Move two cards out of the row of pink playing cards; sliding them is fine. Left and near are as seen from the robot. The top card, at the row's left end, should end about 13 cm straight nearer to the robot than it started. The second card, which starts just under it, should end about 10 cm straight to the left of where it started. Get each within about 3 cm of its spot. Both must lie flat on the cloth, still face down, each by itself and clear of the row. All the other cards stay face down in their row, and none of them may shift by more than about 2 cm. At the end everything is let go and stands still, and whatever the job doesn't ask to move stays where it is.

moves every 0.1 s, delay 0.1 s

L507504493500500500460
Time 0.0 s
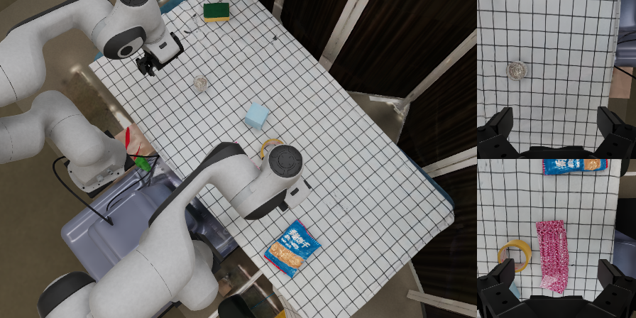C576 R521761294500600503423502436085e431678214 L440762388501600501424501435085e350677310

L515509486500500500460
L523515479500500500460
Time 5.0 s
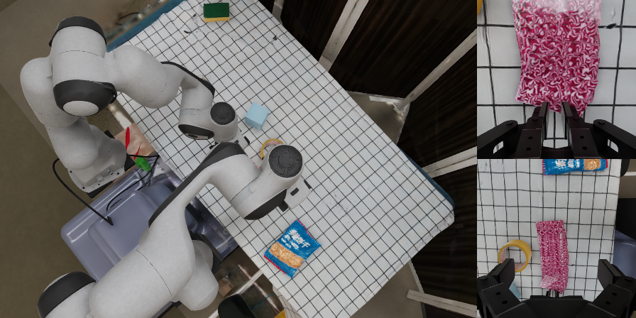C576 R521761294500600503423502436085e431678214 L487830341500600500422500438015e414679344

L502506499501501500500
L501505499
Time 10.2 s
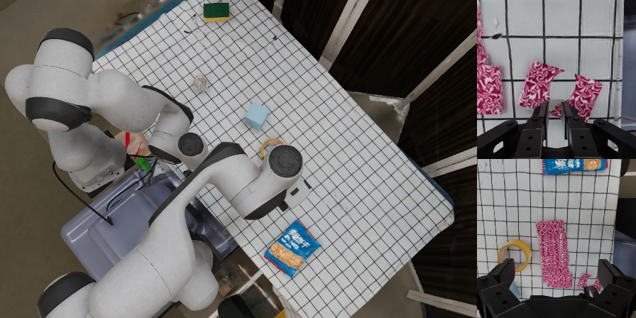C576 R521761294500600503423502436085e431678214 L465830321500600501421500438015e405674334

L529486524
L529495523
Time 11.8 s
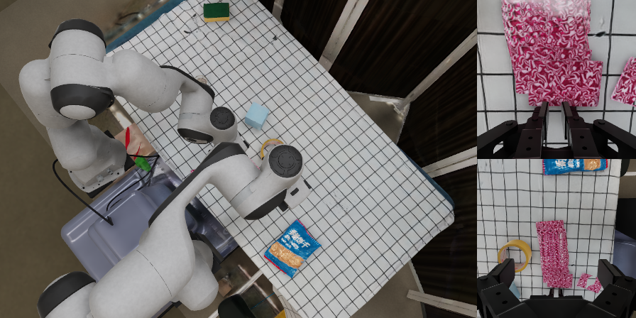C576 R521761294500600503423502436085e431678214 L486829338499600500422500438015e413679342

hold
hold
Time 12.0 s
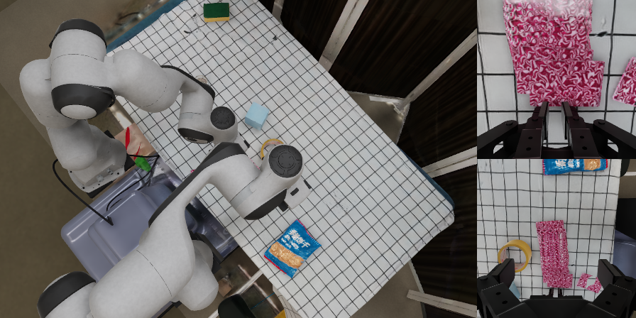C576 R521761294500600503423502436085e431678214 L487829338499600500422500438015e414679342

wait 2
L500502496
L498506492
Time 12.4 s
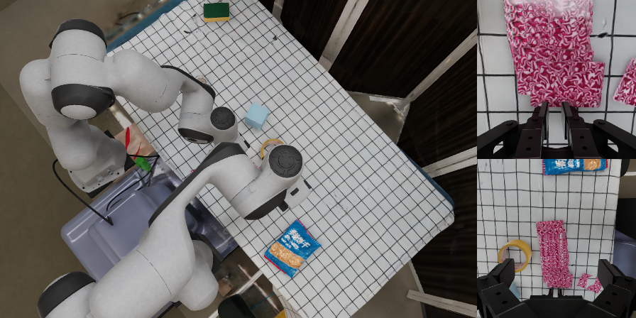C576 R521761294500600503423502436085e431678214 L487829338500600500422500438015e414679342

L497509490
L498510492
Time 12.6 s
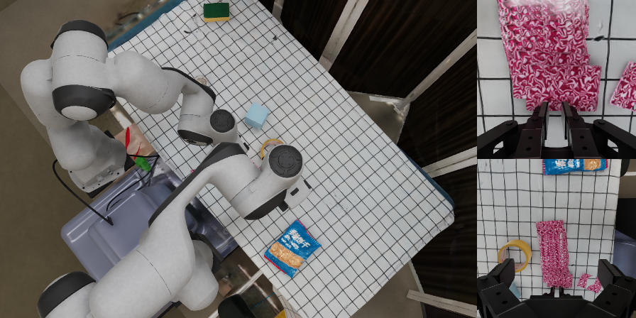C576 R521761294500600503423502436085e431678214 L486830336500600501422500438015e415679342

L500507498
L500506500
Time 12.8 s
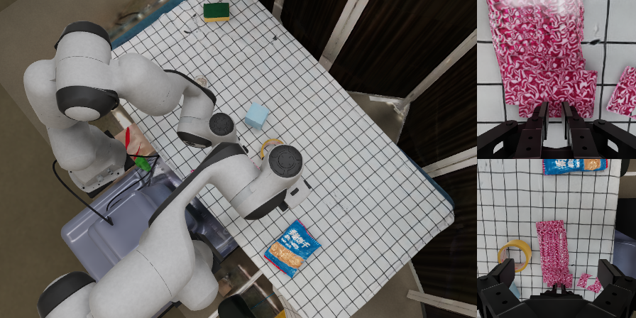C576 R521761294500600503423502436085e431678214 L486832335500600500422500438015e416680342

L501505501
L500505501
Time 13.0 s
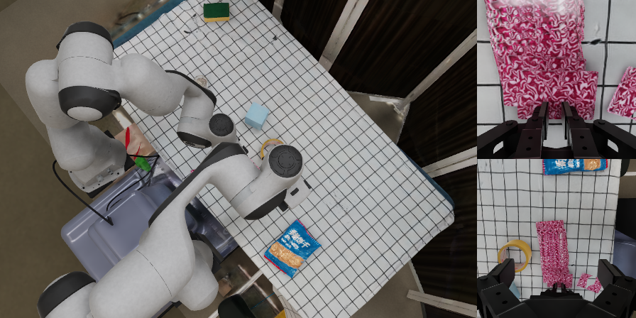C576 R521761294500600503423502436085e431678214 L486833335500600501422500438015e417680342

L499504503
L497504505
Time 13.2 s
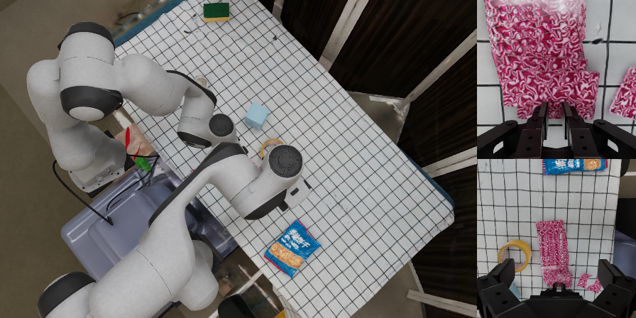C576 R521761294500600503423502436085e431678214 L486834335500600501422500438015e417681342

L493505510
L489504514
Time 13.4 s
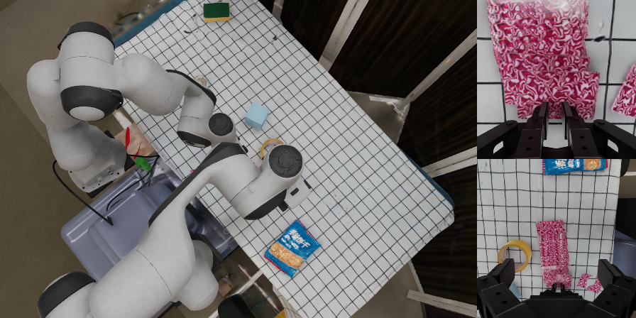C576 R521761294500600503423502436085e431678214 L486834336500600501422501438015e417681342

L485503520
L483503522
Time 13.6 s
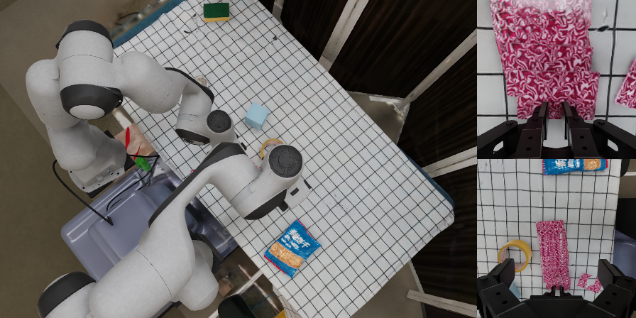C576 R521761294500600503423502436085e431678214 L484834339500600501422501438015e417680343

L483502521
L484500520
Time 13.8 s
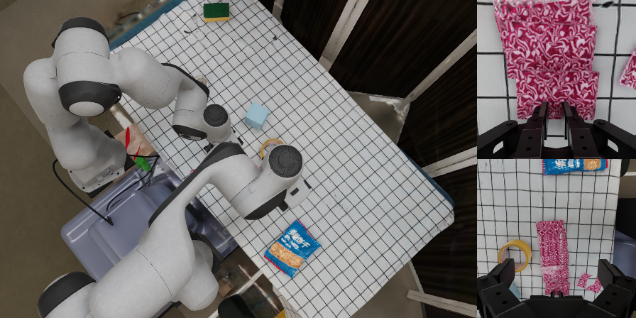C576 R521761294500600503423502436085e431678214 L481834344500600501422501438015e415680344

L489501511
L492501511
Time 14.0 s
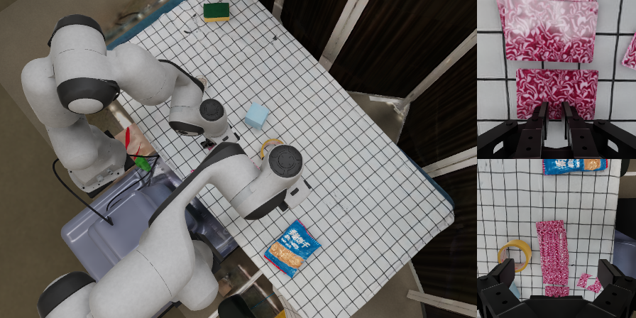C576 R521761294500600503423502436085e431678214 L478834348500600501422500438015e414679345

L493503510
L490504514
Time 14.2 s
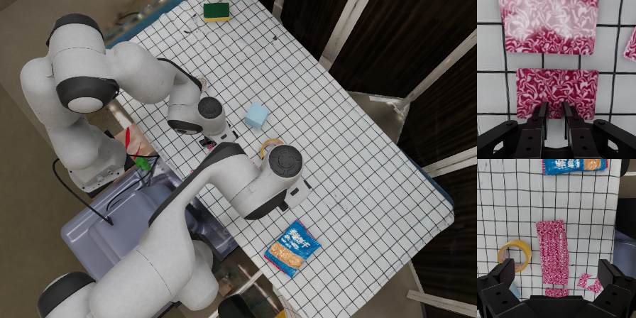C576 R521761294500600503423502436085e431678214 L477834349500600501422500438015e413679346

L492504509
L492503505
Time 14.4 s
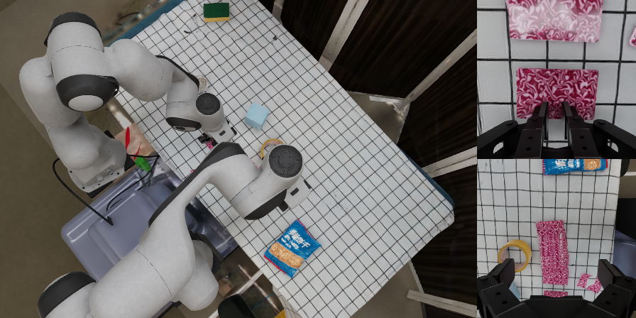C576 R521761294500600503423502436085e431678214 L476834352501600501422501438015e413679347

L492502505
L491502507
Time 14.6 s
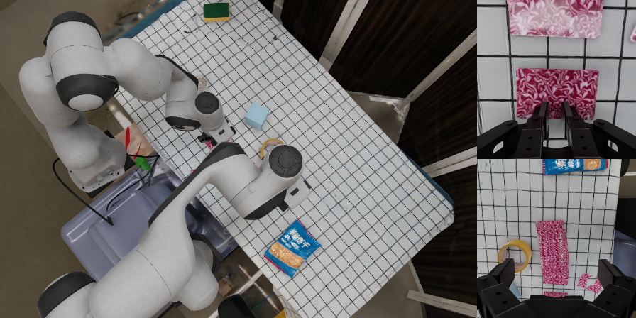C576 R521761294500600503423502436085e431678214 L476834353501600501422501438015e412679347

L492502507
L494502504
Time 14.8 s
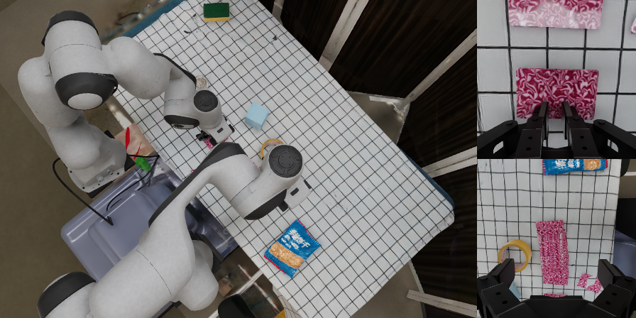C576 R521761294500600503423502436085e431678214 L474834355500600501422501438015e412679347

L494502504
L493502506
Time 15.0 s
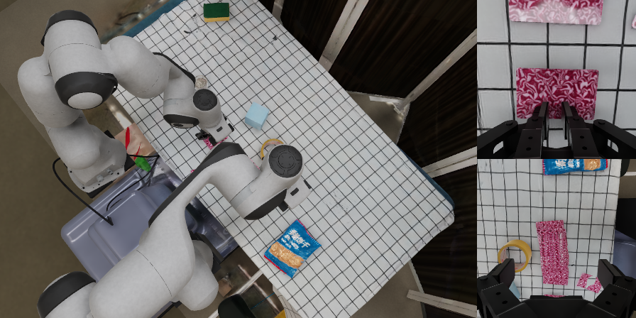C576 R521761294500600503423502436085e431678214 L474834355500600501422501438015e412678348

L494502504
L496502502
